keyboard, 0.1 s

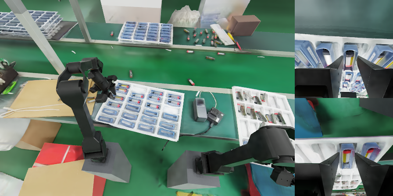R 535 665 134, 7 93 37, -97 -2 25, 32. L -198 666 472, 36 93 -11, 22 2 98, 24. Camera 700, 0 82 57, 100 0 0

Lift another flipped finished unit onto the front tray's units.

R> d1 r8 z2 L> r6 w1 x9
